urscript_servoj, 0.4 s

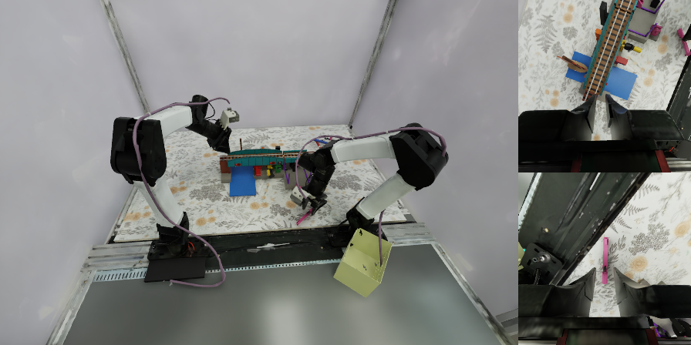R joints 37 75 38 -56 -29 -95, 104 -156 41, -33 36 -87, 75 66 -1, 35. L joints -14 88 72 -41 37 45, 336 140 175, 28 -68 -67, -93 -36 -3, 22. Camera -381 67 707, 73 -6 -69, -8 -100 0
servoj([0.6480, 1.3108, 0.6636, -0.9846, -0.5130, -1.6600]) # right
rq_move(153) # right
servoj([-0.2428, 1.5390, 1.2523, -0.7101, 0.6419, 0.7812]) # left
rq_move(192) # left

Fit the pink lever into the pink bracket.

servoj([0.6806, 1.3406, 0.6300, -0.8990, -0.5214, -1.6164]) # right
rq_move(152) # right
rq_move(189) # left
